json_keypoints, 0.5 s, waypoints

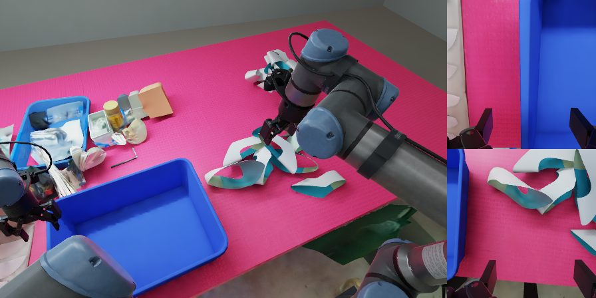R 452 -278 399, 20 4 -98, 4 -100 -4, 78. L 595 427 184, -23 1 -97, -3 -100 -1, 78. Camera 48 98 943, 60 -30 -74, -45 -90 0
{"right": {"points": [427.9, -282.8, 516.6, 450.1, -228.6, 400.9, 454.0, -326.7, 397.4]}, "left": {"points": [622.2, 425.5, 300.5, 593.5, 378.1, 183.4, 596.9, 476.0, 183.9]}}

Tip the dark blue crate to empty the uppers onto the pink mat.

{"right": {"points": [320.1, -356.9, 531.3, 376.4, -307.5, 425.4, 377.5, -406.1, 425.9]}, "left": {"points": [622.2, 425.4, 300.5, 593.4, 377.9, 183.3, 596.9, 476.2, 183.9]}}
